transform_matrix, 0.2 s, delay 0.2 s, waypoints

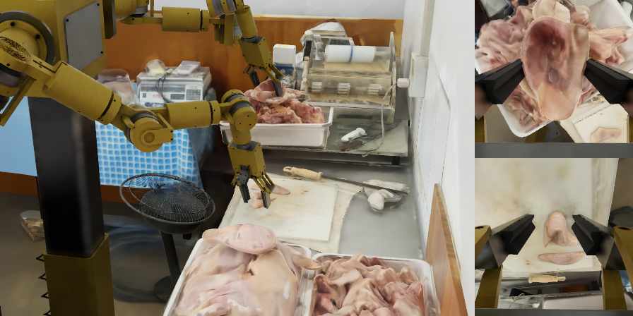R 503 47 30, 12 35 -93, -95 32 0, 55. L 473 469 230, 20 40 -89, 87 -49 -2, 80. Camera 779 -1714 940, -17 90 -40, 98 19 0
right matrix: -0.300 -0.947 0.115 0.503 -0.881 0.322 0.348 0.047 -0.366 0.003 -0.931 0.030; gripper: 0.055
left matrix: 0.448 0.870 0.205 0.473 0.771 -0.492 0.404 0.469 0.453 -0.023 -0.891 0.230; gripper: 0.080

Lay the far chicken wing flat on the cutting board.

right matrix: -0.292 -0.950 0.112 0.503 -0.882 0.313 0.351 0.047 -0.369 0.004 -0.929 0.030; gripper: 0.056
left matrix: 0.446 0.871 0.207 0.475 0.771 -0.491 0.405 0.470 0.454 -0.020 -0.891 0.219; gripper: 0.045
